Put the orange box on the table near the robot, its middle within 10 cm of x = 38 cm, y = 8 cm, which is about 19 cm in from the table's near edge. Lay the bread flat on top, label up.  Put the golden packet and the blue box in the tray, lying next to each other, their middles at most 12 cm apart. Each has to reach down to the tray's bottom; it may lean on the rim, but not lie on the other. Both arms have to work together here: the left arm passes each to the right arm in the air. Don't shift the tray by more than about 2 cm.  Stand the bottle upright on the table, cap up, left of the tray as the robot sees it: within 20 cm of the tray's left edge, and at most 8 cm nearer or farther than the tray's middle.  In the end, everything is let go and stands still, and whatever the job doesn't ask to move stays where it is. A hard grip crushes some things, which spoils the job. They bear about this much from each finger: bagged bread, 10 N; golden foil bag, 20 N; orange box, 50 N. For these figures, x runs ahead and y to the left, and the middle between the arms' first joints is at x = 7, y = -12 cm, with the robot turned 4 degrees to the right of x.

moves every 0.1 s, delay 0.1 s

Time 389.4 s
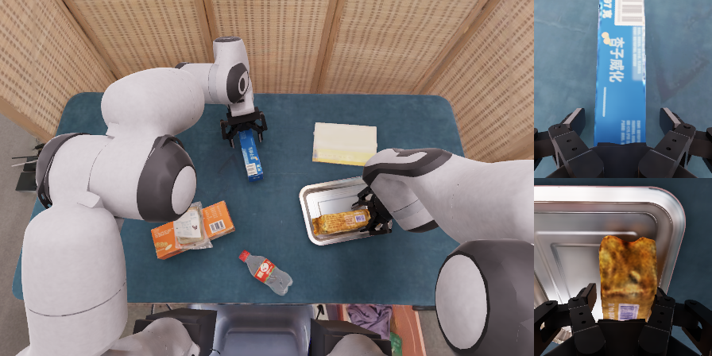C569 R569710302463593494518501402058e563557244 L485714365509591461403499476077e449596290

R480437504499503500500 L501504501503501500460
R463437509499505500500 L501504501503501500460
R450439512498506500500 L501504501503501500460
R441444514497507500500 L500501500503501500460
R438448515497508499500 L499498500502501500460
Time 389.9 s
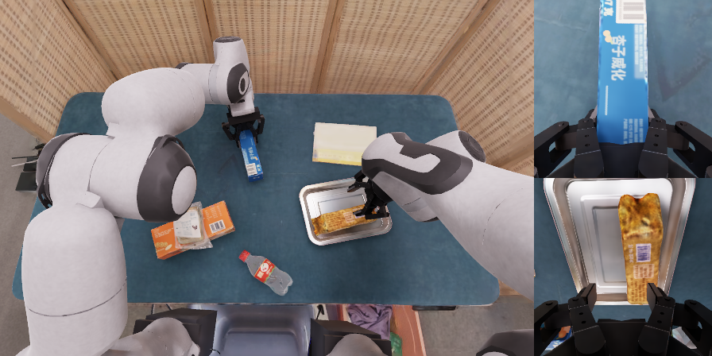C569 R559691310462593497514503401058e562551230 L485714365509592462403500476042e449596290

R440450518497508499528 L499490500502501500460
R443450520497508499528 L499482500502500501460
R448453520497508499525 L499462499
R452455520496508498516 L498443498
R464465514496506498508 L500433490500494501490
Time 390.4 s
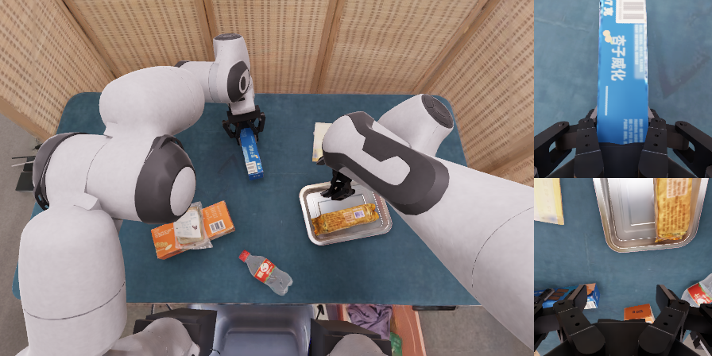C569 R535673320461592501505503400081e559549222 L486711367509593464403501477042e449593288

R474473510496505498500 L502430480498488501490
R489484503497503498500 L509444464497476501490
R499492498497502498500 L516459452497466500490
R505497495496502497500 L521472442497459499490
R506498494496502497500 L522480438498455499490
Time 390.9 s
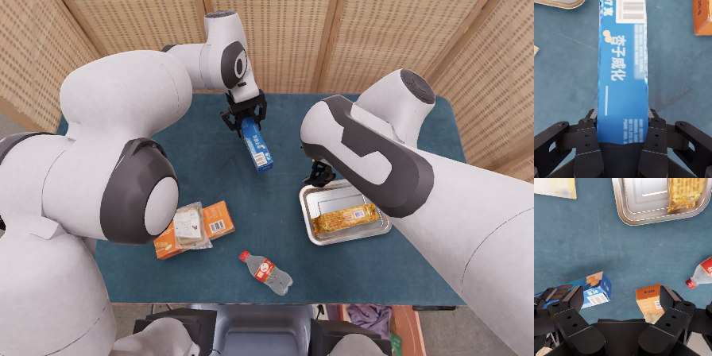C569 R525665325460592503501503400085e558549221 L490692362516593467410500457042e448579279

R506498494496501497500 L522482436498452499490
R505498494497501498500 L521482435499451500490
R505498496498501498500 L520480436499451500490
R504498497 L520479437499451500490
R503497498 L519478440500452500490
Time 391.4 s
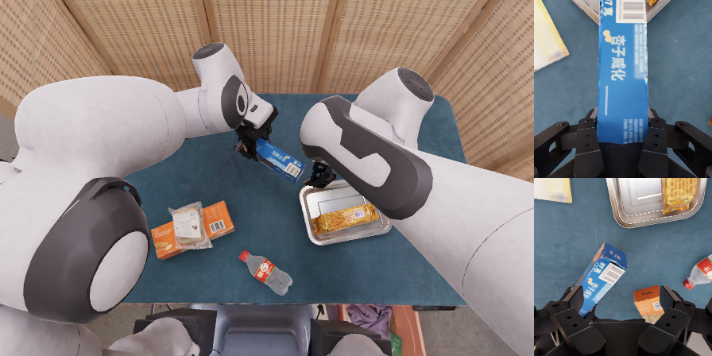C569 R526665324462593501500500400085e558549221 L499689343532593480447500415042e447563263

R501497498 L518479443500453500490
R500498499 L513481453500462500490
L508484463500470499490
L503487478499480499490
L500490489499487498490
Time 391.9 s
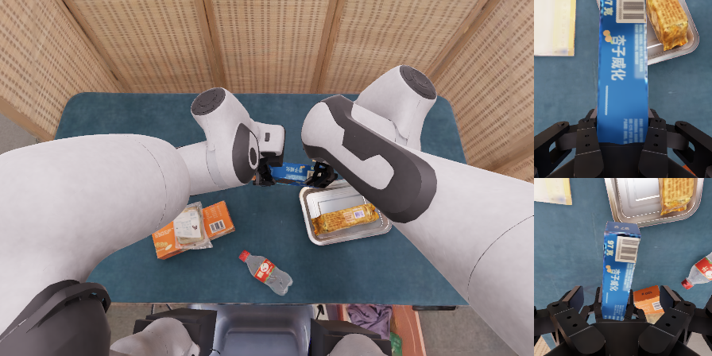C569 R526664324463593500499500400085e558549220 L506685326536593497491500400042e447554245

R500502499 L500492496499492498490
R500502499 L501493499499494498490
R500502499 L502494500499495498490
R500502499 L503494500500496498490
R500502499 L502494500500497498490
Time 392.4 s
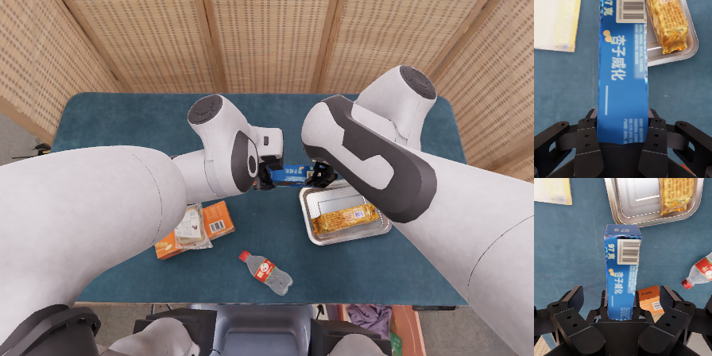C569 R526664324463593500499500400085e558549220 L506684324537593499497500400042e447553242

L502496499
L501497498
L501499498
hold
hold
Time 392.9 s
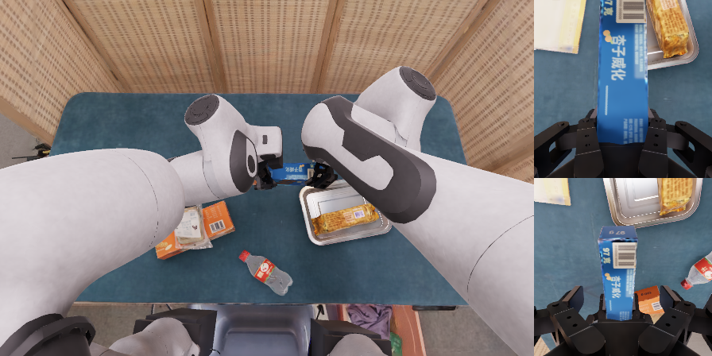C569 R526664324463593500499500400085e558549220 L506682324538593500500500400042e447553241

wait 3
R499504501
R497509501500498500500
R493520501
R490530502501497500500
R485539503501497501500
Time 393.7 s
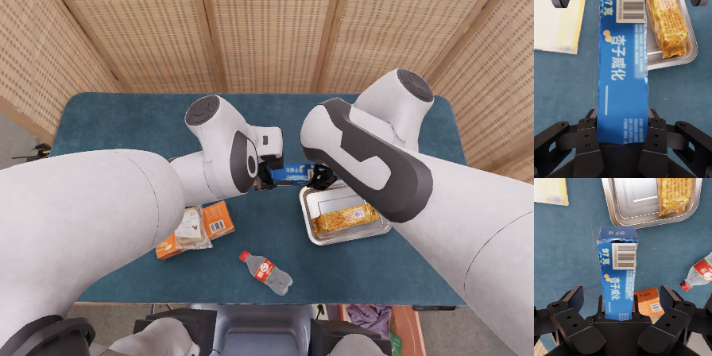C569 R526666323463593499500499400085e557549221 L506682324538593500500500400042e447552241

R482544503
R482540504
R485535505
R488524505
R491515506
